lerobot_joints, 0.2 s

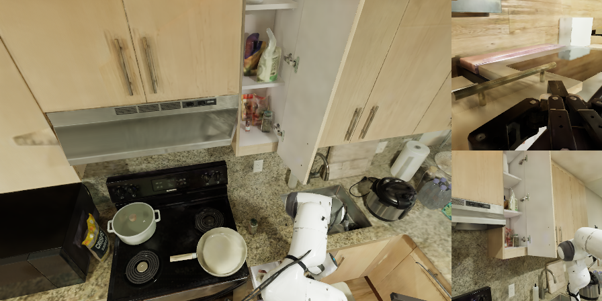R joints -30 70 -10 -121 70 134 -106, 208 -117 29, -2 67 -74, 4 74 67, 2. Camera -218 289 1463, 74 -16 -65, -21 -98 0
{"j1.pos": -29.6, "j2.pos": 70.0, "j3.pos": -10.1, "j4.pos": -120.9, "j5.pos": 69.7, "j6.pos": 134.1, "j7.pos": -106.1, "grip.pos": 3}

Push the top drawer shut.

{"j1.pos": -34.4, "j2.pos": 79.8, "j3.pos": -9.2, "j4.pos": -112.1, "j5.pos": 68.2, "j6.pos": 132.0, "j7.pos": -109.7, "grip.pos": 0}
